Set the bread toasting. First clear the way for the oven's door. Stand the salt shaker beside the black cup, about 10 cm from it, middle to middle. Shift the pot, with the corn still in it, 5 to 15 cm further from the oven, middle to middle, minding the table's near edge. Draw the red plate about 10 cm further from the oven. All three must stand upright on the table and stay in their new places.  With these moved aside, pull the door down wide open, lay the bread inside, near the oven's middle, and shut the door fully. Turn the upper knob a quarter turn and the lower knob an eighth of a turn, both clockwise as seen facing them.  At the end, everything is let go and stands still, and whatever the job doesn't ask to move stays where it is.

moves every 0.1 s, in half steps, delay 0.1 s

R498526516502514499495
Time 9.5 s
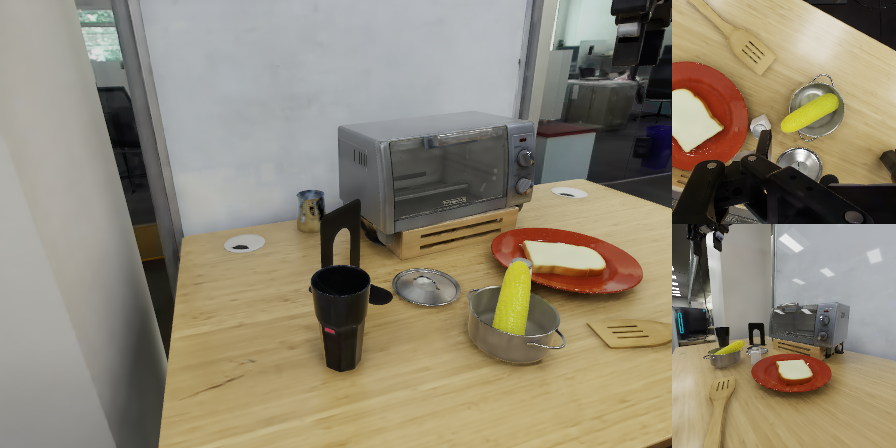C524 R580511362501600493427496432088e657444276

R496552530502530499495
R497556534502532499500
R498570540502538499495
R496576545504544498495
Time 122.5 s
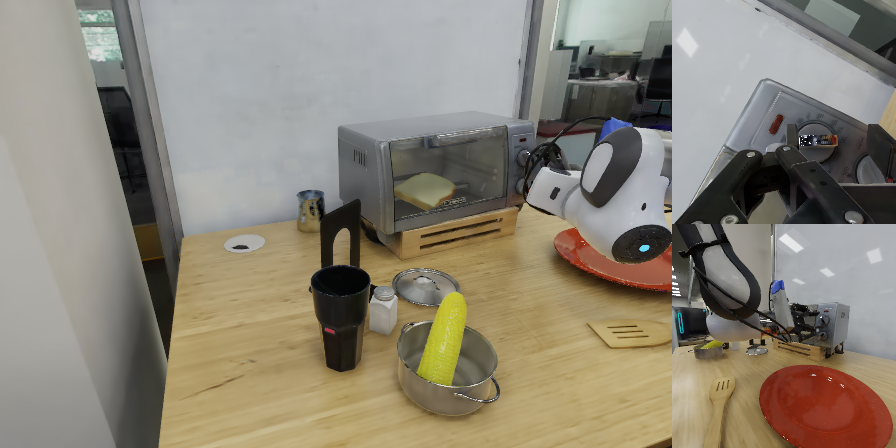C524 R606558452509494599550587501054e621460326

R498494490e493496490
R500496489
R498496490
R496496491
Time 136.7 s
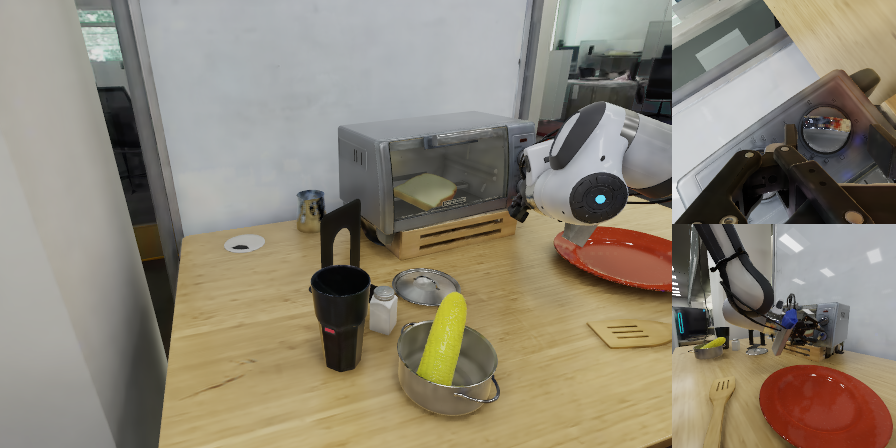C524 R601574456518529594448584484056e622463331

R515502495497506493500
R514502496499504494500
R510500498
R508500499
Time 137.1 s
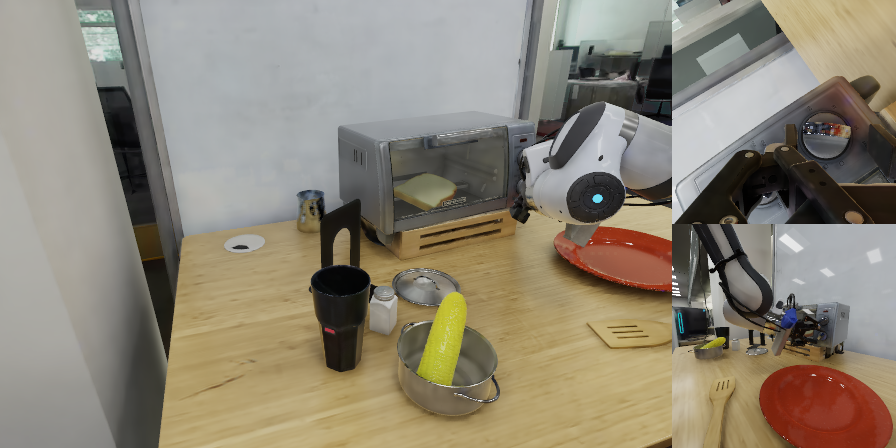C524 R602575456521529594450585484056e622463331

R506500498
R503500497
R501500497
R500500496
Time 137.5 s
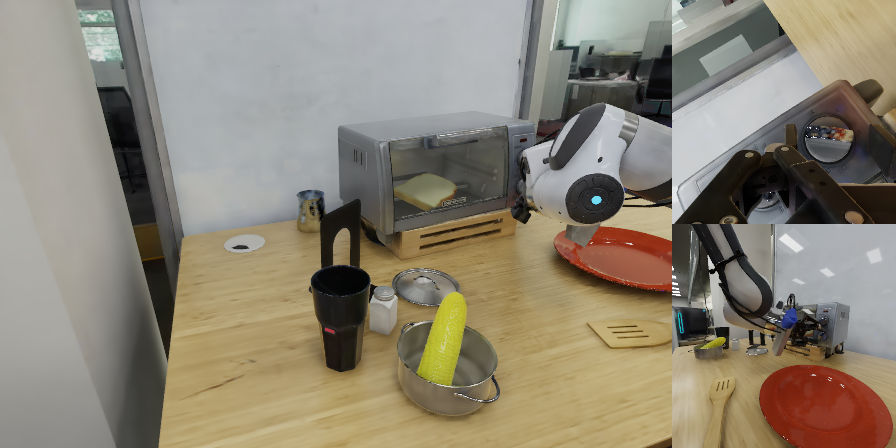C524 R603575456521528593451586485056e622463332

R500500496
R500500496
R503500497
hold
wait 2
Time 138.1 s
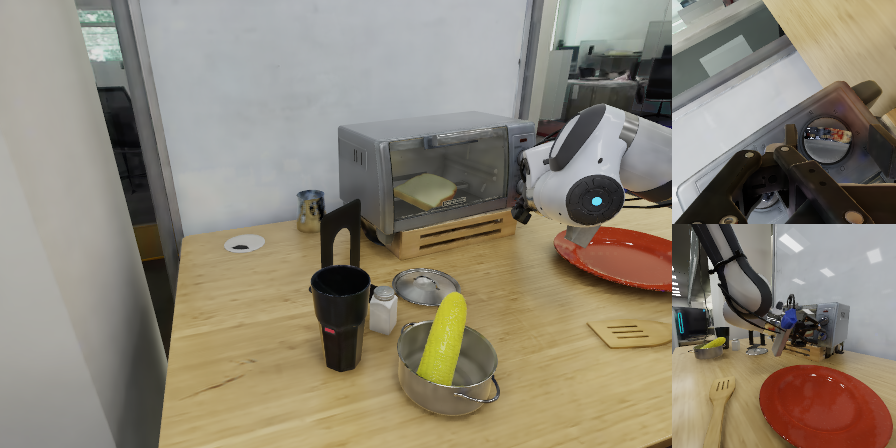C524 R603575456521529593451586485056e623463332

hold
hold
hold
R499496498
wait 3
R499496498500500500460
R499496498500500500460
R499498498500500500460
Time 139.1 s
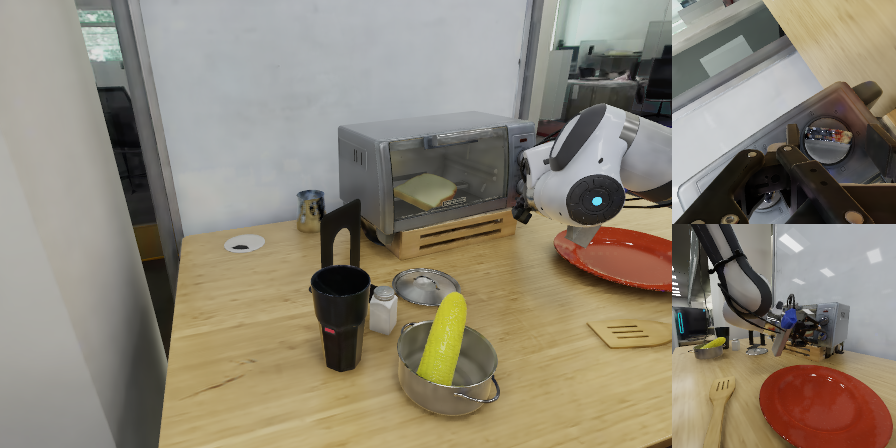C524 R603575455521528593451586485042e623463332

R499500498500500500460
R497502499498500501465
R497502499498500501465
R497502499498500501465
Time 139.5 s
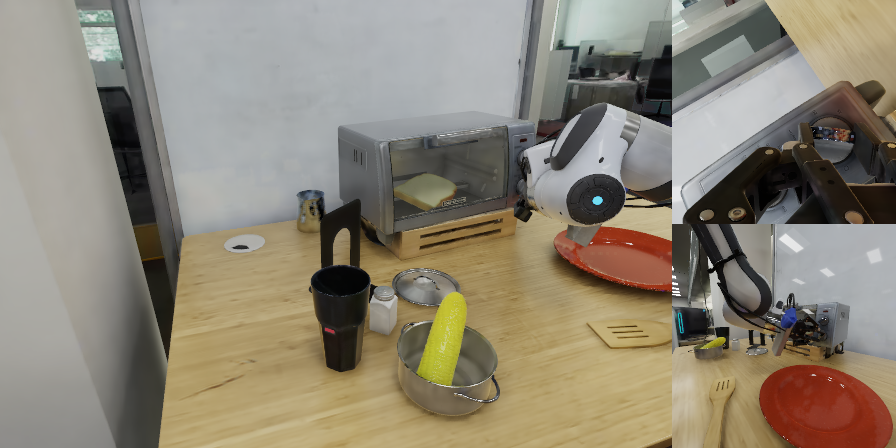C524 R603574455522528594451586486035e623463331

R497502499
R497502499
R497502499
R497502499
R497502499493500509490
R497502499491502519490
R497502499486502528490
R497502499484502533490
R497502499483502536490
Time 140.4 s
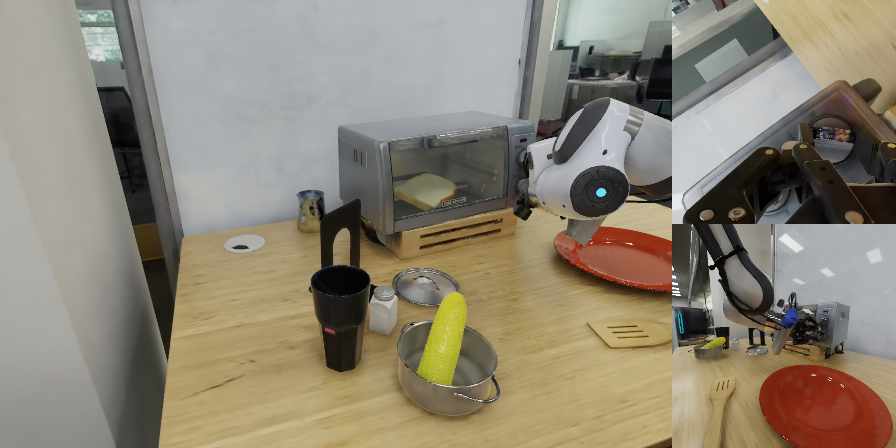C524 R603574455520532593445582483035e624462331

R497502499483502536490
R497500499485502535490
R497500499485502535490
R497500499485502535490
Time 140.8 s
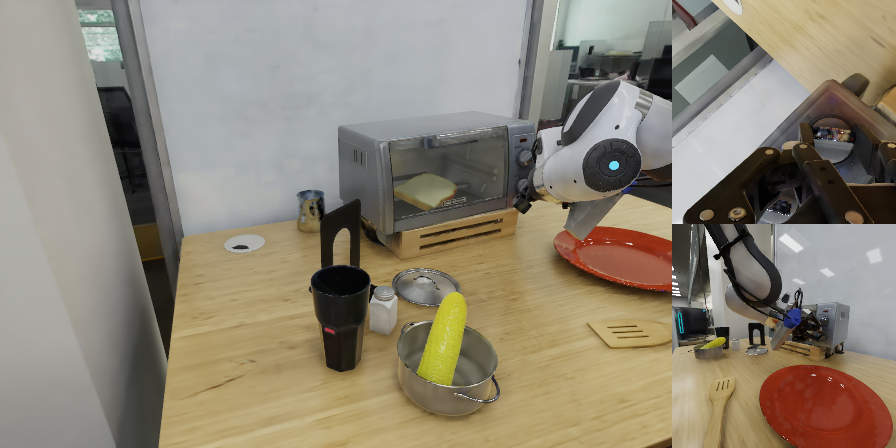C524 R603575455516542590433571479035e627461331

R497500499485502535490
R497500499485502535490
R497500499485502535490
R497500499486502537490
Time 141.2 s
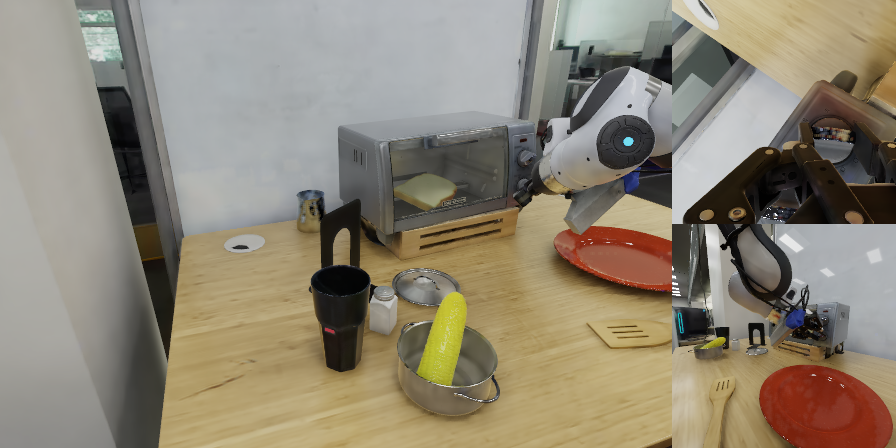C524 R603575455510550586422558476035e630460331

R497500499484502538490
R497500499484502538490
R497500499484502538490
R497500499485502535490
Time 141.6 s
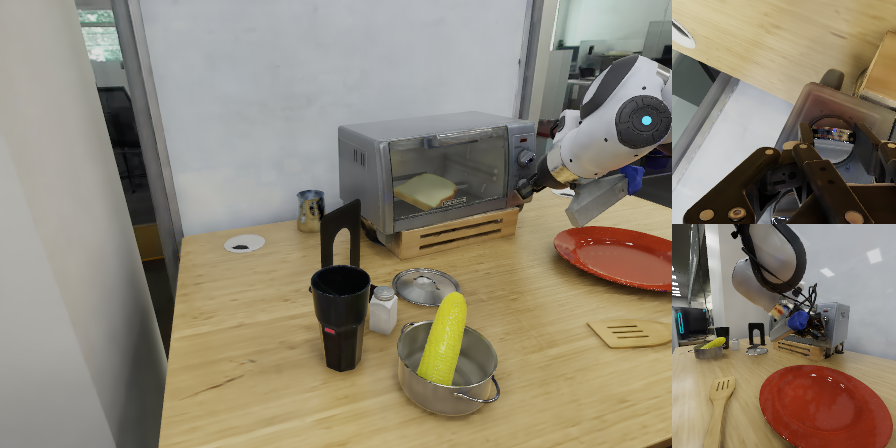C524 R603575455503556583414543474035e633460332

R496500502485500535490
R497500503487500525490
R498500505490498517490
R498500505493498509490
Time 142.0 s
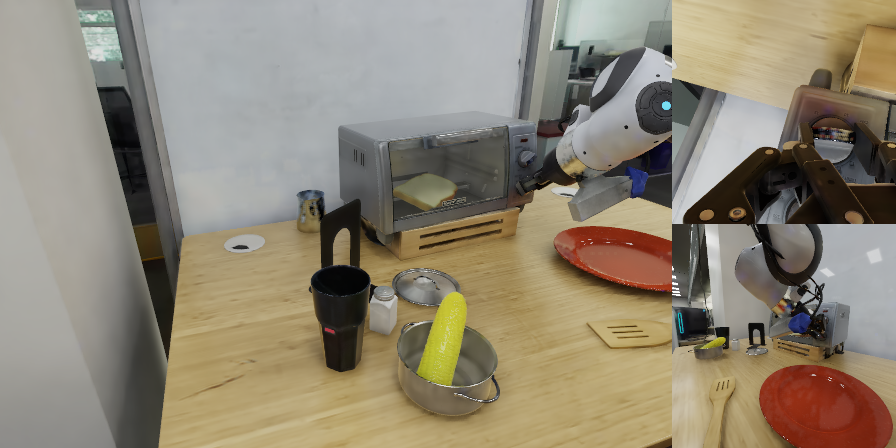C524 R603575454495561579408529473035e636460333

R498500505496498506490
R498500505496498506520
R498500505495498504520
R498500505497498503520
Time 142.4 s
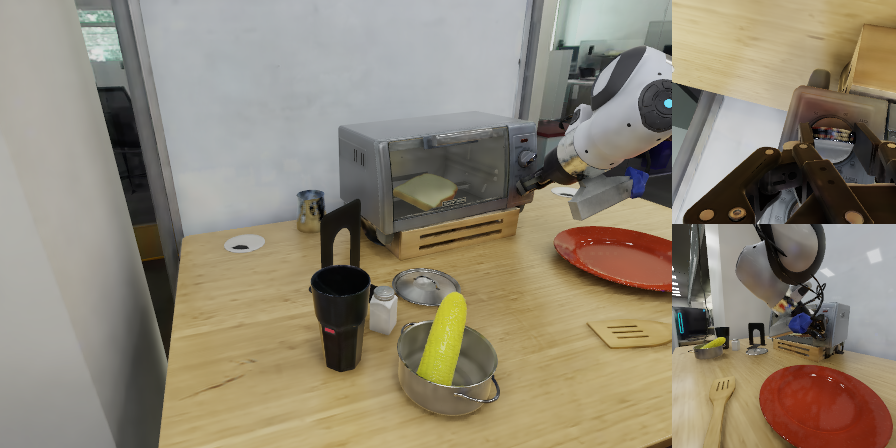C524 R603575454495561579408527473043e637460333

R499500507497498503512
R499500507
R499502507
R499504507
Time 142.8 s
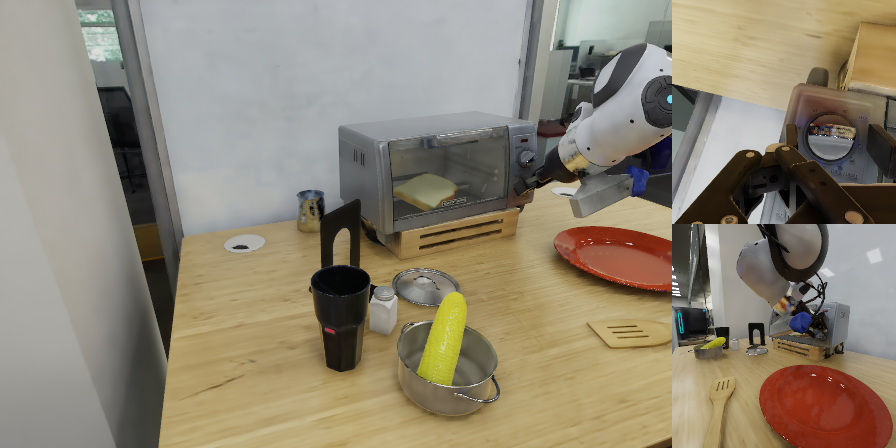C524 R603574455493562578407525472055e637460333

R498506505
R499508503
R499508503
R499508503
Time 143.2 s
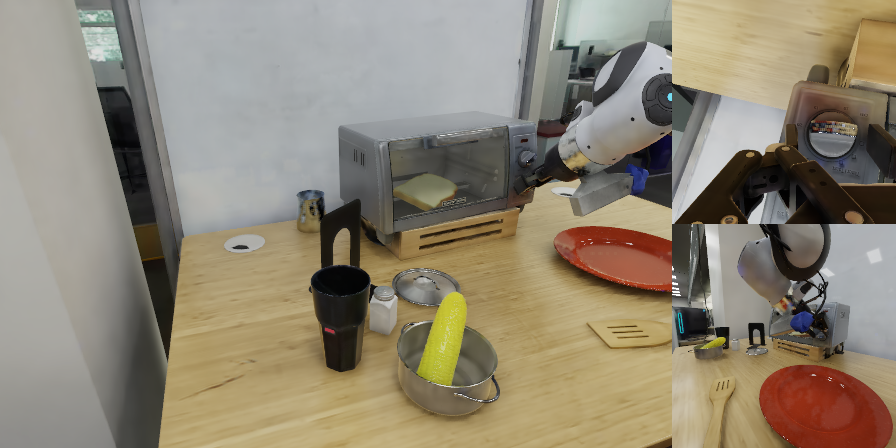C524 R603574455493562578407525472055e637461333

R499504503
hold
hold
hold
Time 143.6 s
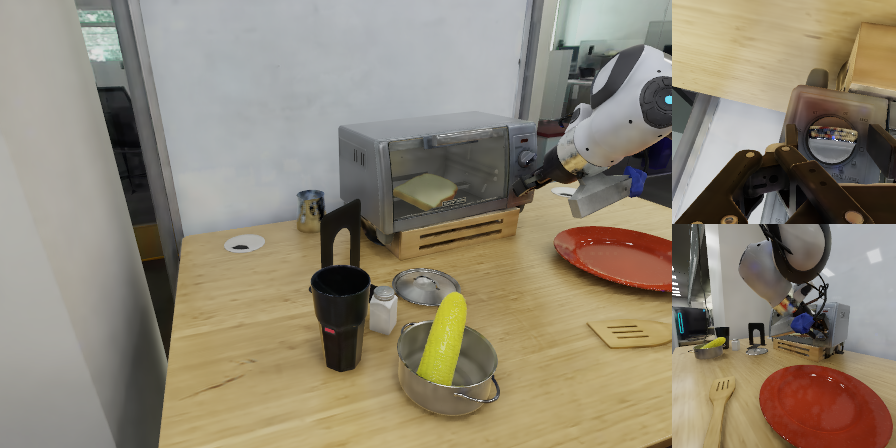C524 R602575455493562578407525472055e637461334

hold
R511496471
R524492444
R534472418500500500515
R543450398500502500515
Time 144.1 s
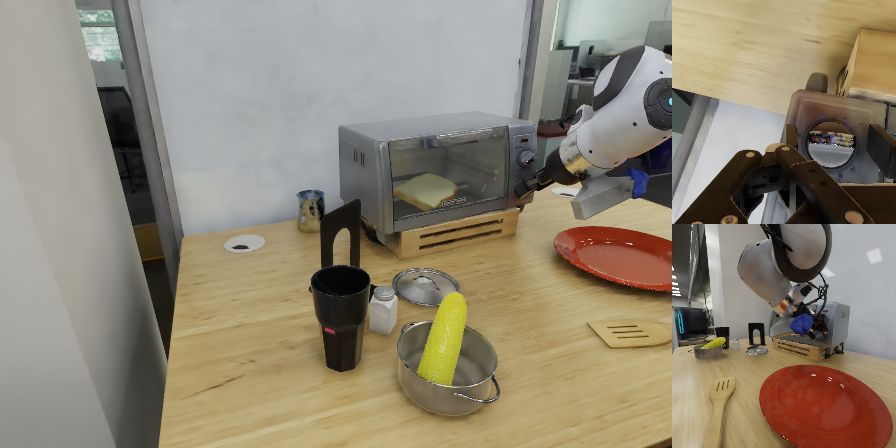C524 R603576453492563578408525471056e637460332

R546422390503502501531
R547404383504502500521
R538422407504502500519
R527446432504502498511
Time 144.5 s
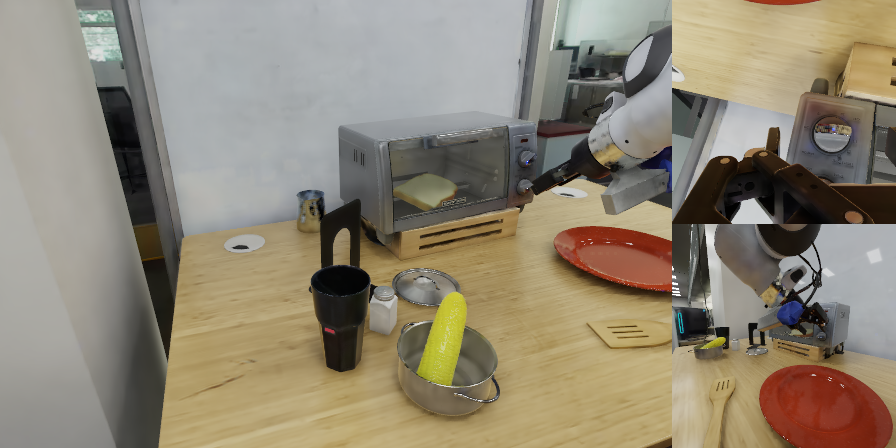C524 R608568442492563577408524470082e639454323

R517474453
R511492469
R507500477
R507498482
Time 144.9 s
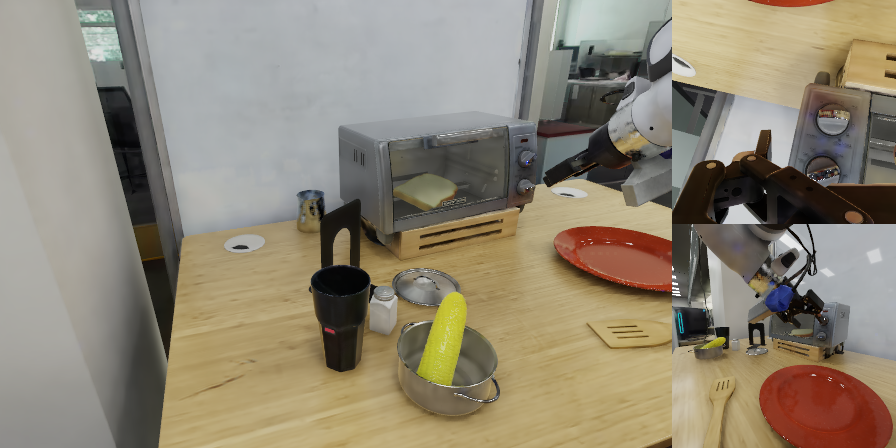C524 R610564437492563577408524471088e641450315

R505494487
R505490491
R504490498
R503494501
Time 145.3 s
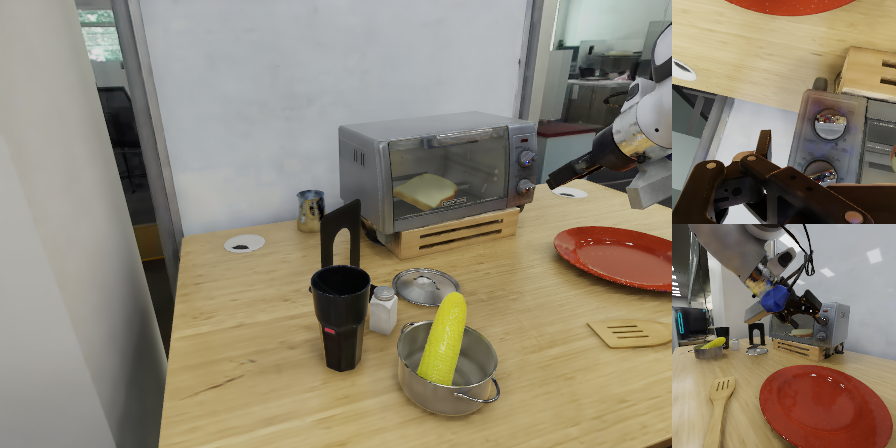C524 R611563435492563577408524471088e641449314

hold
hold
hold
hold
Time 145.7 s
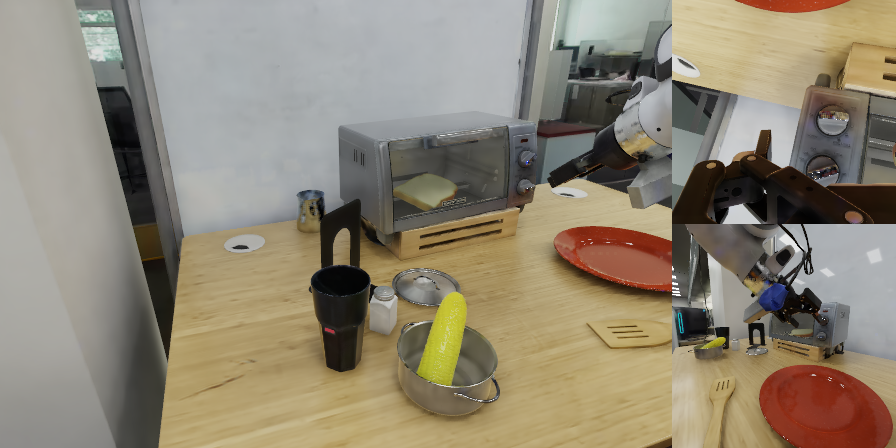C524 R611562435493562578407525472088e641449313

hold
hold
hold
hold
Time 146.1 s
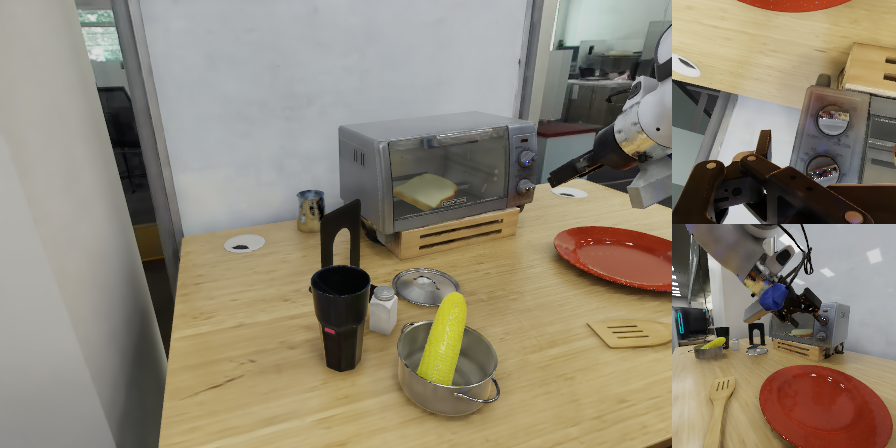C524 R611562435493562578407525472088e641449313

hold
hold
hold
hold
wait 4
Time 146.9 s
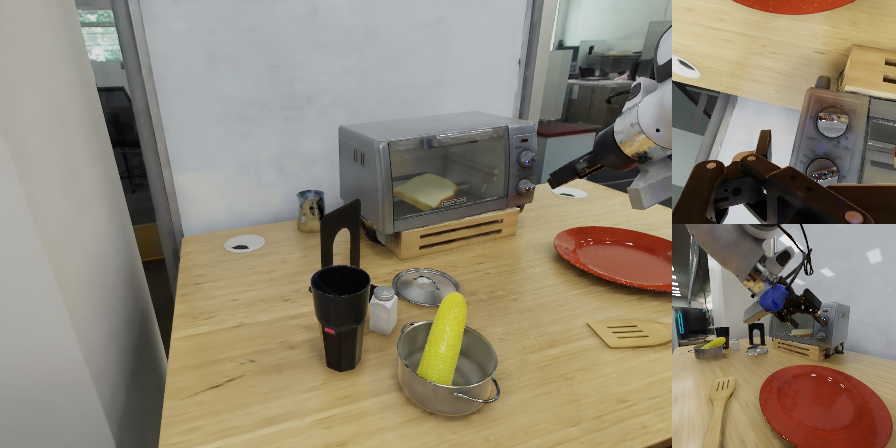C524 R611563435493562578407525472088e641449313

hold
hold
hold
hold
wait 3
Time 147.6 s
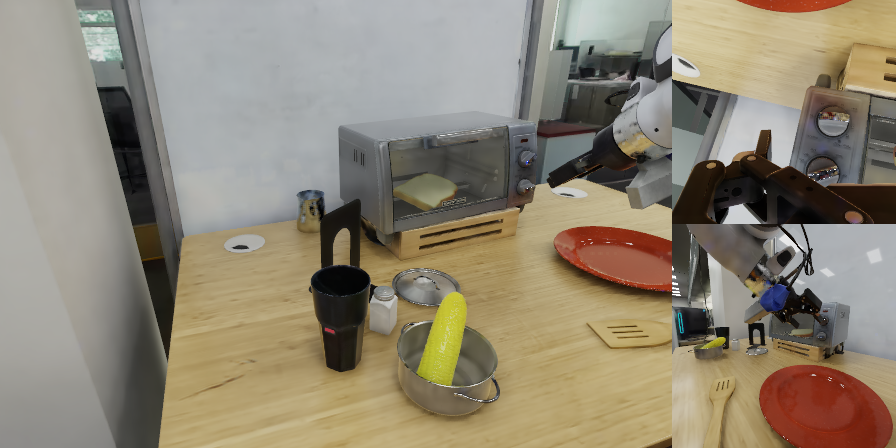C524 R611563435493562578407525472088e641449314

hold
hold
hold
hold
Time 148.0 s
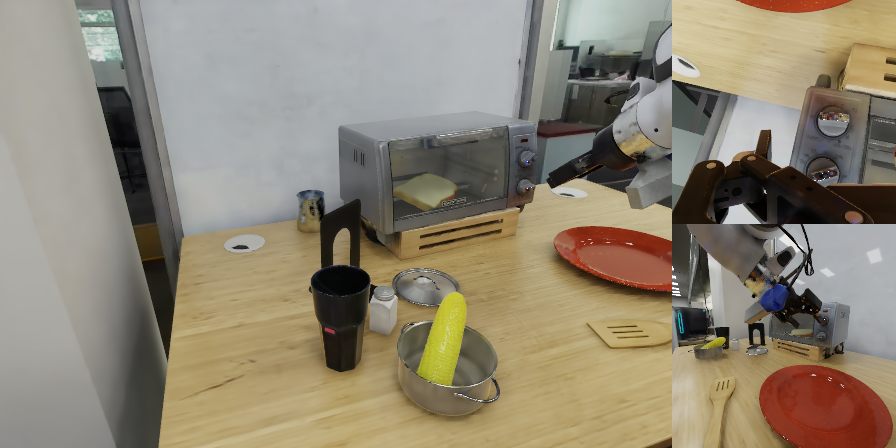C524 R611563435493562578407525472088e641449314

hold
hold
hold
hold
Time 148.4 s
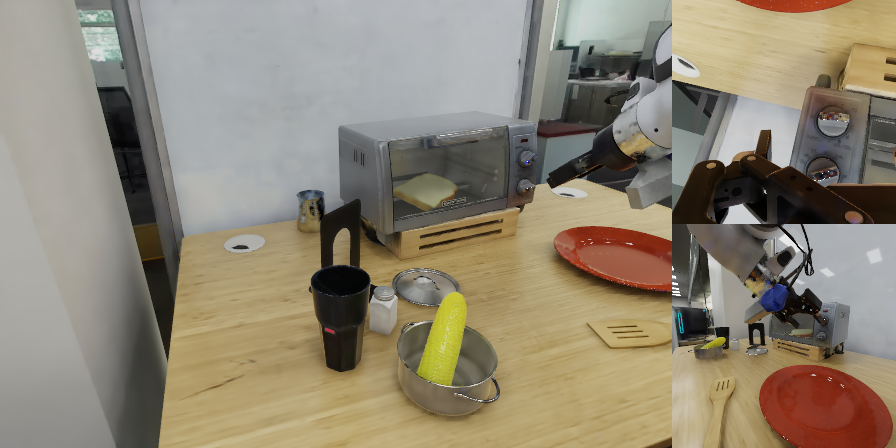C524 R611563435493562578407525472088e641449314

done
